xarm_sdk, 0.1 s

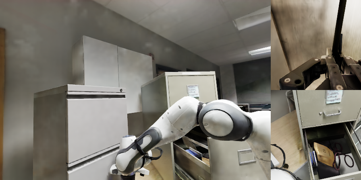R 610 99 65, 0 9 -100, -100 0 0, 13. Camera 56 522 591, 73 -68 8, -68 -73 -5
arm.set_servo_cartesian([610.4, 99.3, 65.0, -180.0, 4.9, -89.9])
arm.set_gripper_position(121)

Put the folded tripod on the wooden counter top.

arm.set_servo_cartesian([605.9, 97.7, 67.0, -180.1, 5.3, -89.9])
arm.set_gripper_position(505)
